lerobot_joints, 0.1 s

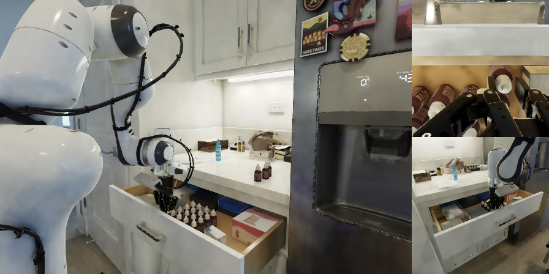R joints 13 26 -4 -129 3 155 28, 529 81 -134, -1 0 -100, 39 92 0, 28. Camera -183 -369 278, 93 36 -12, 36 -93 0
{"j1.pos": 12.5, "j2.pos": 26.3, "j3.pos": -3.7, "j4.pos": -129.1, "j5.pos": 2.6, "j6.pos": 155.2, "j7.pos": 28.5, "grip.pos": 32}

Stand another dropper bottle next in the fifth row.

{"j1.pos": 12.4, "j2.pos": 25.9, "j3.pos": -3.7, "j4.pos": -129.5, "j5.pos": 2.5, "j6.pos": 155.1, "j7.pos": 28.0, "grip.pos": 39}
